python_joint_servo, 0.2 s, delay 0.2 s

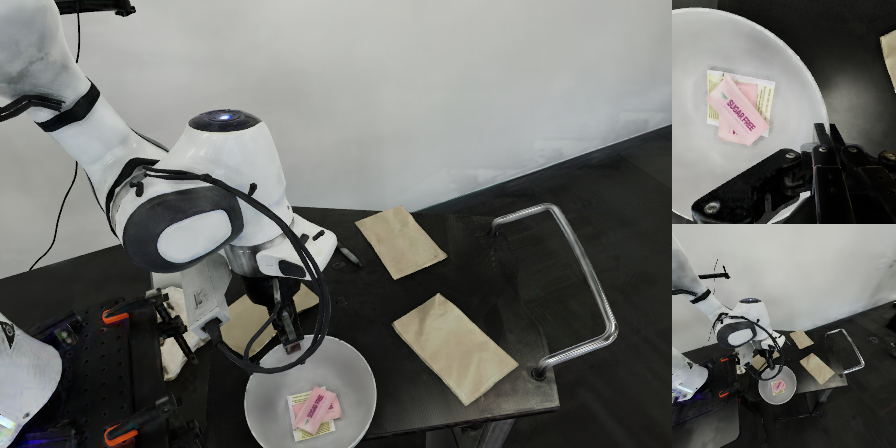R joints -23 9 6 -154 -33 164 13, 395 -112 63, 1 -14 -99, 0 99 -14, 4. Camera 361 -481 632, 22 69 -69, 93 -37 -7
arm.servo_j([-0.408, 0.148, 0.104, -2.693, -0.570, 2.860, 0.223])
arm.gripper.move(0.004)

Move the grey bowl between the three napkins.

arm.servo_j([-0.295, 0.175, 0.228, -2.518, -0.428, 2.676, 0.291])
arm.gripper.move(0.000)
